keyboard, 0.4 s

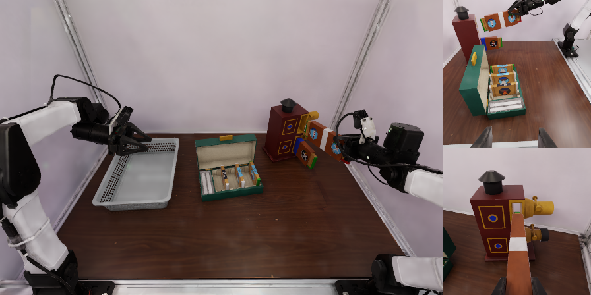R 394 420 559, -30 24 92, 95 1 31, 21. L -235 399 507, 96 29 1, 2 0 -100, 42. Camera 659, 0 63 77, 100 0 0

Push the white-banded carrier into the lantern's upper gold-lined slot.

R> a6 f1 w11 x21
